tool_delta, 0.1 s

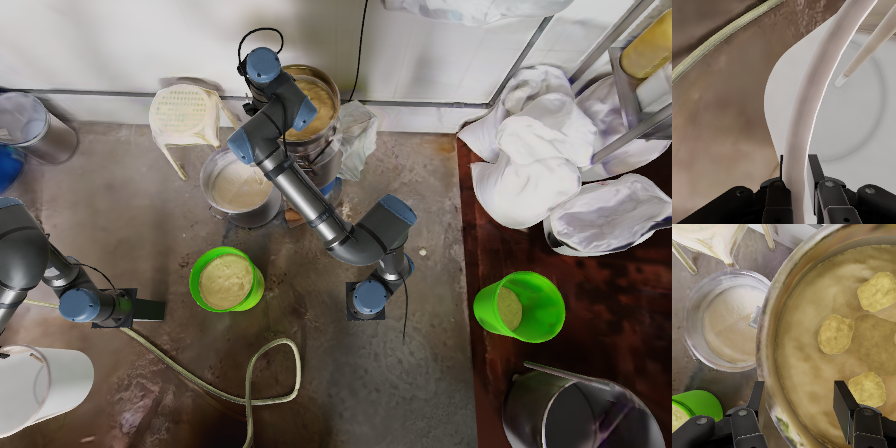R -208 934 645, -16 95 27, 88 2 47, 49. L -1205 1355 -96, 12 97 -22, 43 -25 -87, 13. Camera 1772, 1 96 28, 100 -1 0

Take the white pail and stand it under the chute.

R500500500500500500499 L533546470500504481487
